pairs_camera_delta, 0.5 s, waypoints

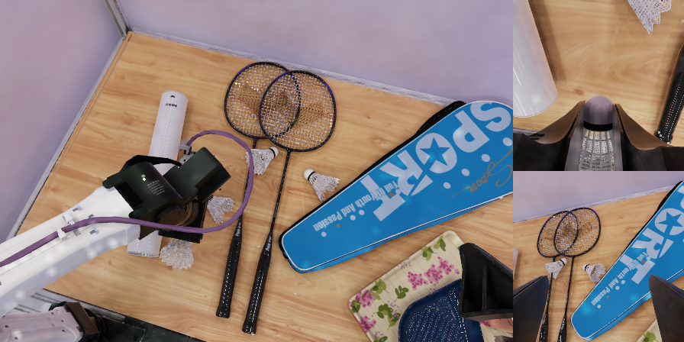R 270 101 353, 12 -85 52, 92 29 27, 87. L -137 115 647, -2 17 99, 98 20 -1, 22. Camera 745, 0 -37 -93

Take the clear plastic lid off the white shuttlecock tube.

R: position x=+0 y=+0 z=+0 | L: position x=-14 y=+0 z=+10 rotation rx=+13.7 ry=-23.0 rz=-41.1 grip=-10
